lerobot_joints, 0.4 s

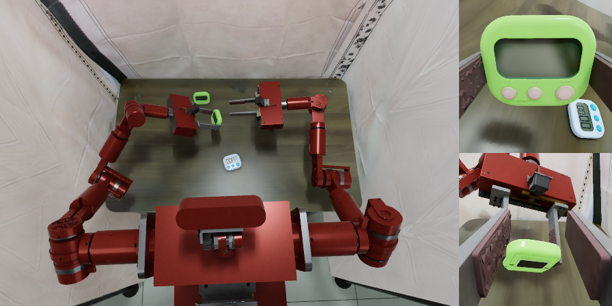R joints 139 -93 -81 -52 77 96 -81, 460 -41 230, 0 100 -9, 100 0 0, 37. L joints -122 -87 127 -95 -63 72 20, 452 29 155, 5 -87 -50, -92 -23 30, 68. Camera -16 -18 1202, 30 0 -95, -4 -100 -1
{"right_j1.pos": 138.9, "right_j2.pos": -92.9, "right_j3.pos": -81.3, "right_j4.pos": -51.6, "right_j5.pos": 77.0, "right_j6.pos": 95.7, "right_j7.pos": -80.5, "right_grip.pos": 40, "left_j1.pos": -122.0, "left_j2.pos": -86.6, "left_j3.pos": 126.6, "left_j4.pos": -95.3, "left_j5.pos": -63.3, "left_j6.pos": 71.5, "left_j7.pos": 19.9, "left_grip.pos": 73}

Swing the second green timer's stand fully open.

{"right_j1.pos": 139.0, "right_j2.pos": -93.1, "right_j3.pos": -81.4, "right_j4.pos": -51.7, "right_j5.pos": 76.8, "right_j6.pos": 95.5, "right_j7.pos": -80.3, "right_grip.pos": 40, "left_j1.pos": -120.4, "left_j2.pos": -87.1, "left_j3.pos": 123.2, "left_j4.pos": -92.1, "left_j5.pos": -70.0, "left_j6.pos": 68.7, "left_j7.pos": 34.3, "left_grip.pos": 58}
